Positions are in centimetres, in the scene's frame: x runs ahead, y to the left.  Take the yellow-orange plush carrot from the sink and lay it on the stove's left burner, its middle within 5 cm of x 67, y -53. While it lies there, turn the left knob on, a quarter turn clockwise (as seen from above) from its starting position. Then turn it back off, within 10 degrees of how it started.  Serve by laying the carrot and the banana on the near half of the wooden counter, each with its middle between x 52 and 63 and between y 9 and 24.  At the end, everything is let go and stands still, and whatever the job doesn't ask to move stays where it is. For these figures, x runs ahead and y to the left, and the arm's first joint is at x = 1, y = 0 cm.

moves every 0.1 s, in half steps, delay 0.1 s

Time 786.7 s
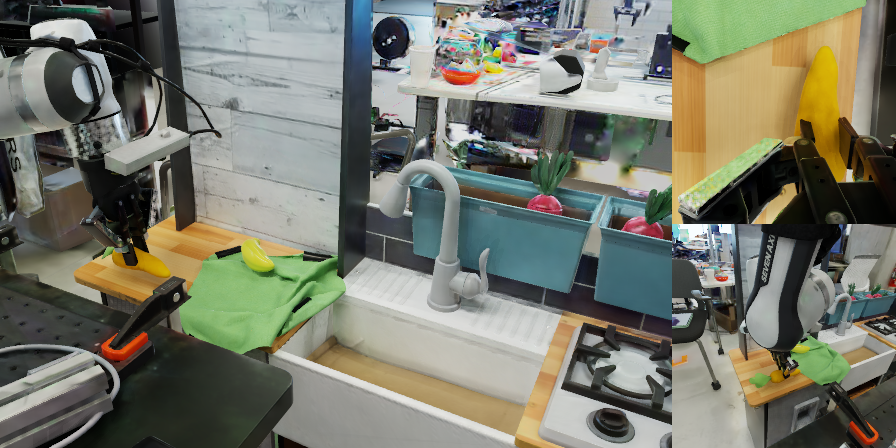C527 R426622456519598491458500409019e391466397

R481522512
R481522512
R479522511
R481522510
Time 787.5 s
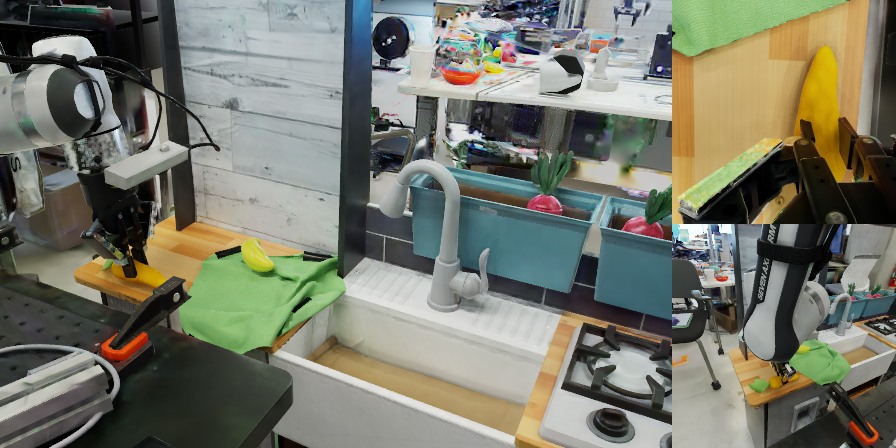C527 R425628456519598490458499409019e390471399

R485502512505502505490
R485502510505502505490
R487502508
R493502505
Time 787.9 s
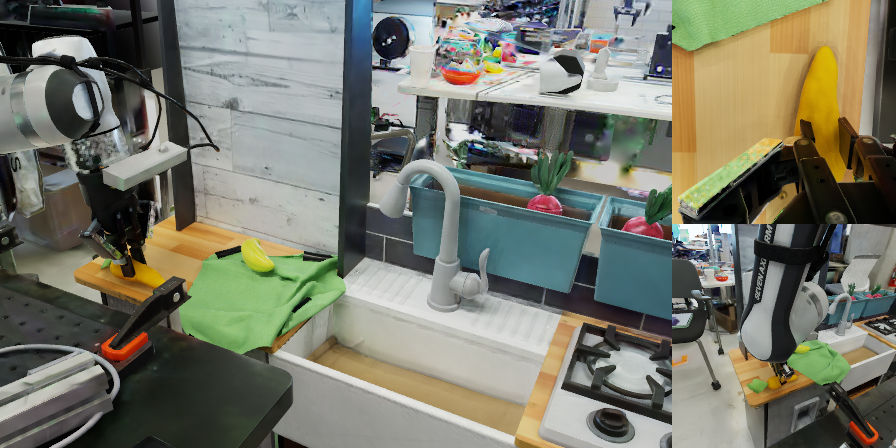C527 R423628457517598491457499410019e390471399

hold
hold
hold
hold
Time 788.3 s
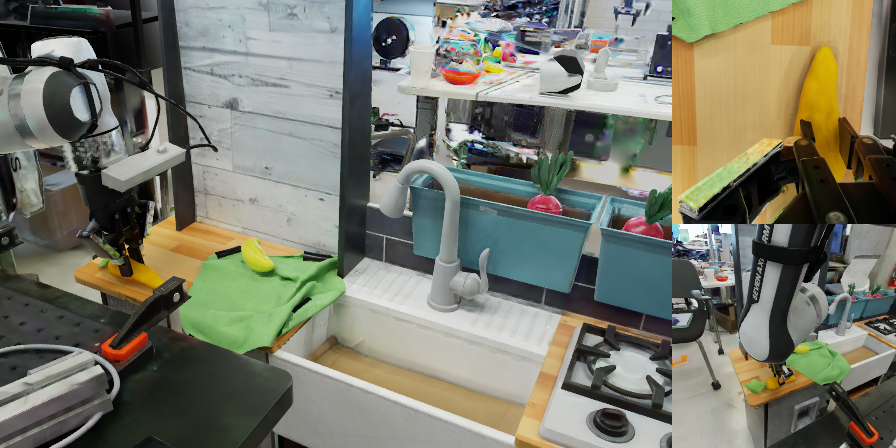C527 R423628458517598492457500410019e390471399

hold
hold
hold
hold
R498500498500500500535
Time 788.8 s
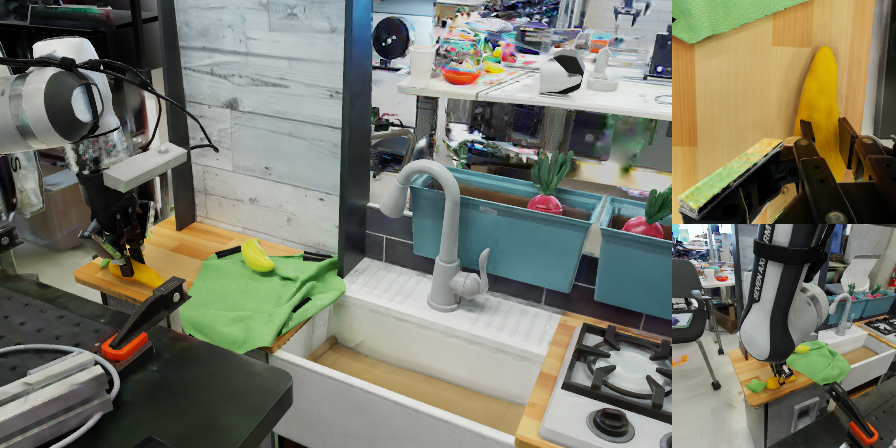C527 R423628458516598492457500409019e391471399

R498500498500500500535
R500500498500500500535
R500500498500500500526
R500500498500500500517
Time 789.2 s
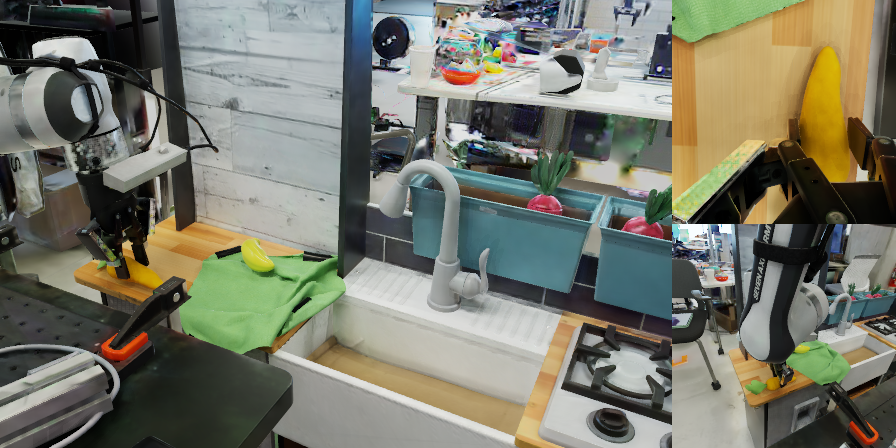C527 R423628458516598492458500409041e391471399

R500500498500500500508
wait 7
R502474502500504500500
R502452504502510502500
R519426508505522505500
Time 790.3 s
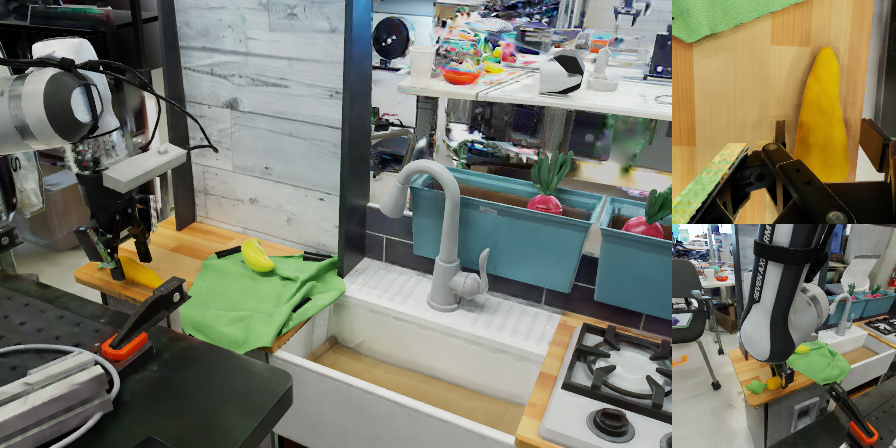C527 R423628458516598492457500410054e391471399

R535404508507534507500
R561418505509540509500
R575440501507544511500
R564464494503536510500
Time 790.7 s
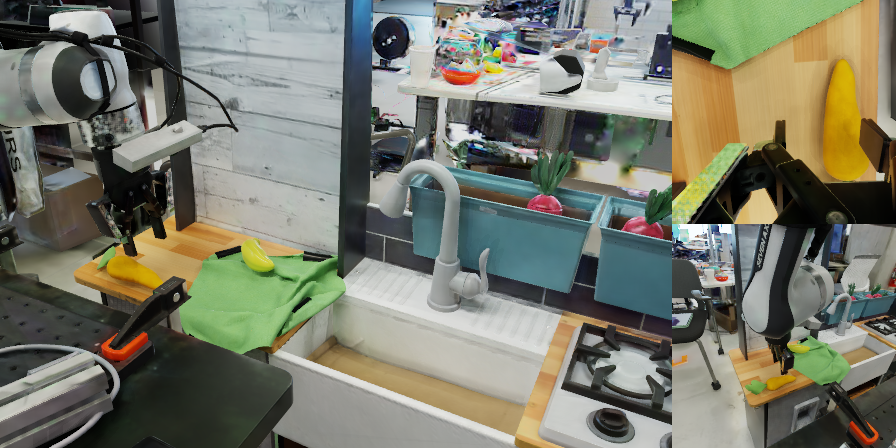C527 R430618462513599497445505416054e395465396

R564484496503536510500
R563492504505536509500
R552494512505534507500
R563498519507534507500
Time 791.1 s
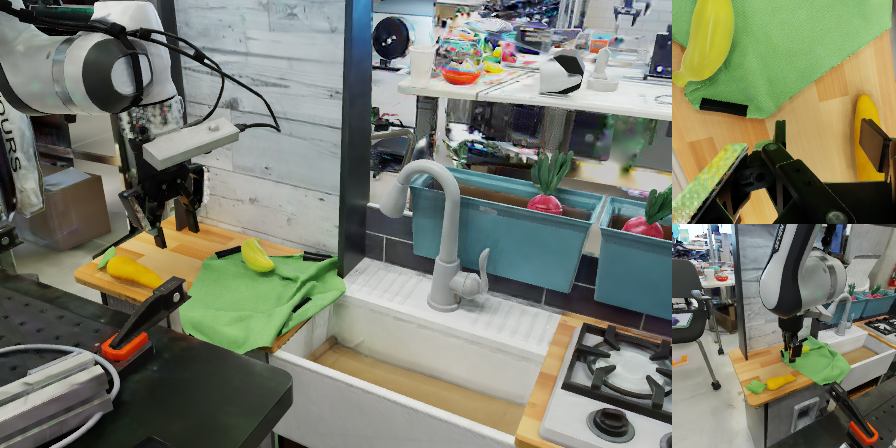C527 R442616461509600500431506427054e404464394

R569502524507536507500
R561506523507532507500
R561510523507532507500
R555512522505530505500
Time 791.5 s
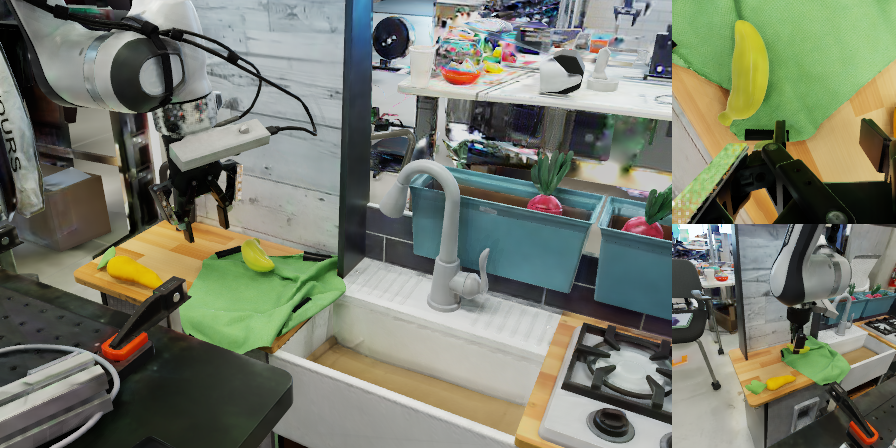C527 R453614462507600504421508439054e410465393

R549512522505528505500
R541512523504524503500
R525510521502518504500
R519510520500514504500
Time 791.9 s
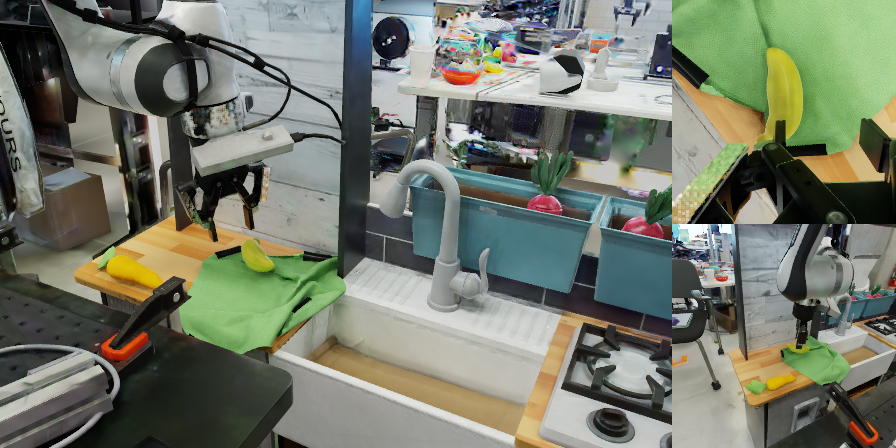C527 R462615464506600507414509450054e415467393

R514508518500514504500
R514508516500512504500
R514508514500512504500
R514508512500512504500
